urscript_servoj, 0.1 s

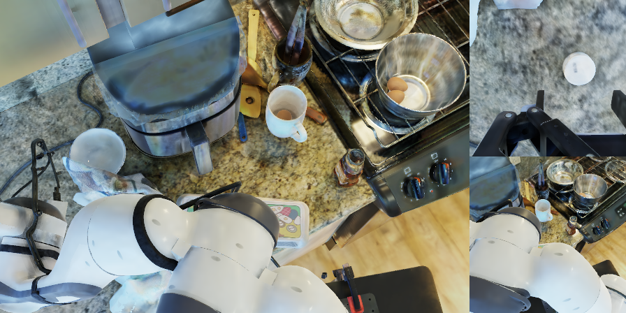R joints 36 37 23 -101 -21 135 -4, 366 551 43, 2 1 -100, -96 29 -2, 70. Camera 78 173 1284, 32 -6 -95, -18 -98 0
servoj([0.6238, 0.6444, 0.4002, -1.7710, -0.3684, 2.3519, -0.0701])
rq_move(48)

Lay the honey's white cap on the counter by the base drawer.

servoj([0.5713, 0.5132, 0.4613, -1.7959, -0.2918, 2.2289, -0.1280])
rq_move(34)
